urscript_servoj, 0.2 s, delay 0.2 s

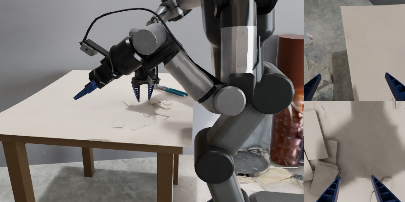R joints -67 -60 86 -109 113 -65 33, 317 -188 32, 2 -1 -100, 79 62 1, 49. L joints -5 10 5 -138 -163 -82 -88, 430 214 196, 78 -13 -61, -15 -99 2, 101. Camera 113 1011 483, 13 -92 -36, -99 -14 0
servoj([-1.1768, -1.0530, 1.4980, -1.8985, 1.9724, -1.1328, 0.5843]) # right
rq_move(132) # right
servoj([-0.0822, 0.1668, 0.0899, -2.4005, -2.8418, -1.4245, -1.5412]) # left
rq_move(0) # left

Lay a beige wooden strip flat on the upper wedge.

servoj([-1.0418, -1.1015, 1.5047, -2.2193, 2.2051, -1.2095, 0.7627]) # right
rq_move(133) # right
